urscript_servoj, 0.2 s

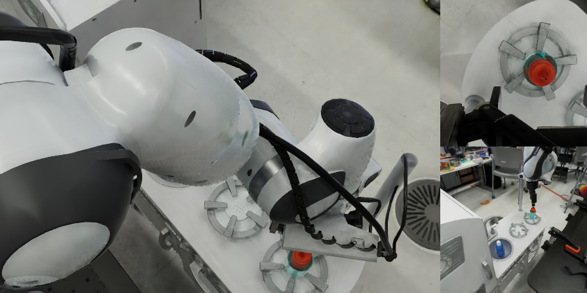R joints -5 62 -6 -89 -4 147 -50, 628 -142 152, -9 -12 -99, -70 71 -2, 84. Camera 323 -274 1052, 29 37 -88, 79 -61 0
servoj([-0.0934, 1.0828, -0.1068, -1.5591, -0.0712, 2.5720, -0.8643])
rq_move(9)

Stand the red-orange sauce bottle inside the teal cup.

servoj([-0.0516, 0.8964, -0.1230, -1.7608, -0.0811, 2.5483, -0.8459])
rq_move(0)
